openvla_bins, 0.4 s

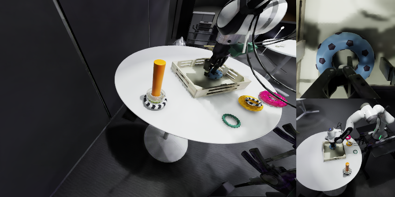R 355 -145 595, -1 70 72, -91 29 -30, 51. Camera 350, 1 -69 -72

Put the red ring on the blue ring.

133 116 106 128 132 133 144
